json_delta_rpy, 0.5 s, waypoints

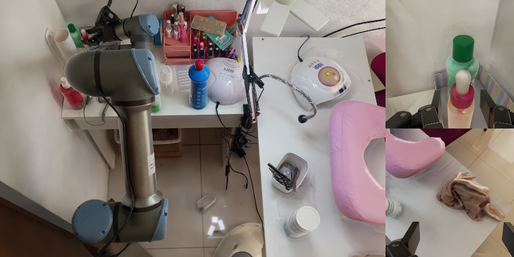R 379 -368 418, 47 -2 -88, -2 -100 1, 88. L 411 922 77, -49 74 -46, 83 55 0, 45. Camera 67 -23 1240, 29 30 -91, 72 -70 0

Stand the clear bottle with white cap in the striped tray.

{"left": {"position": {"x": 12.0, "y": -86.4, "z": 88.4}, "rotation": {"roll": -6.3, "pitch": -2.1, "yaw": -11.0}, "grip": 0.51}}
